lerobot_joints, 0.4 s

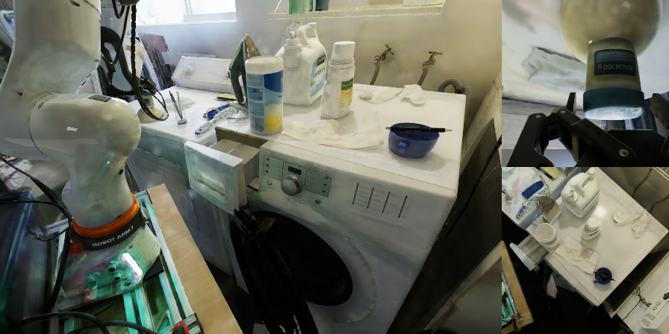R joints 51 30 24 -104 -83 160 85, 219 732 37, 37 56 -74, -83 56 1, 84. Camera 89 -482 354, 38 73 -57, 86 -51 -8
{"j1.pos": 50.8, "j2.pos": 30.0, "j3.pos": 23.6, "j4.pos": -104.5, "j5.pos": -82.9, "j6.pos": 159.8, "j7.pos": 84.7, "grip.pos": 100}

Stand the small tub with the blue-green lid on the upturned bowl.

{"j1.pos": 49.6, "j2.pos": 22.5, "j3.pos": 24.9, "j4.pos": -111.5, "j5.pos": -80.3, "j6.pos": 160.1, "j7.pos": 84.5, "grip.pos": 100}
